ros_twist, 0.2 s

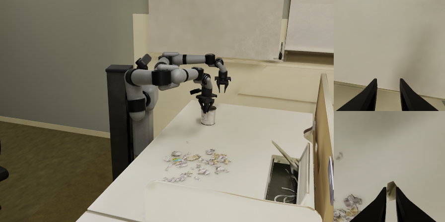R 375 -11 145, -1 0 -100, 68 74 -1, 12. L 470 419 130, 0 -1 -100, -100 0 0, 28. Base. Camera 394 -1880 823, -12 93 -34, 99 12 0

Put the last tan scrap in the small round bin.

right_twist: {linear: {x: 0.031, y: 0.283, z: 0.016}, angular: {x: 0.02, y: -0.03, z: 0.01}}
right_gripper: {position: 0.005}
left_twist: {linear: {x: 0.000, y: 0.000, z: 0.000}, angular: {x: 0.00, y: 0.00, z: 0.00}}
left_gripper: {position: 0.028}
cmd_vel: {linear: {x: 0.000, y: 0.000}, angular: {z: 0.00}}
